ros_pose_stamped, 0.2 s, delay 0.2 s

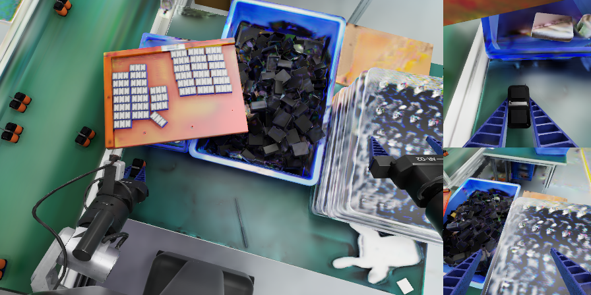R 439 -324 310, 78 20 -60, 26 -97 1, 103. L 289 226 42, 78 5 -63, 8 -100 1, 30. Camera 213 -37 820, 24 6 -97, 26 -97 0
right_pose: {position: {x: 0.4393, y: -0.3237, z: 0.3104}, orientation: {x: -0.885, y: -0.120, z: -0.446, w: 0.054}}
right_gripper: {position: 0.1034}
left_pose: {position: {x: 0.2887, y: 0.2257, z: 0.0417}, orientation: {x: -0.901, y: -0.036, z: -0.433, w: 0.013}}
left_gripper: {position: 0.0300}

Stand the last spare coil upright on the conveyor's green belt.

left_pose: {position: {x: 0.2582, y: 0.3163, z: 0.0762}, orientation: {x: -0.895, y: -0.095, z: -0.434, w: 0.048}}
left_gripper: {position: 0.0000}
